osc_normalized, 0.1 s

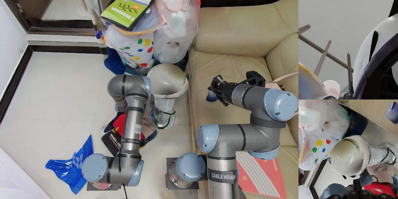R 267 -280 866, 64 23 -73, -59 -47 -66, 0. L 607 -48 519, 18 -23 96, -67 -74 -6, 8. Camera -139 -8 1492, 49 -2 -87, -1 -100 2

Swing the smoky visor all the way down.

[0.123, 0.022, -0.085, 0.122, 0.053, -0.083, 1.00, 0.000, 0.000, 0.000, 0.000, 0.000, 0.000, 1.00]
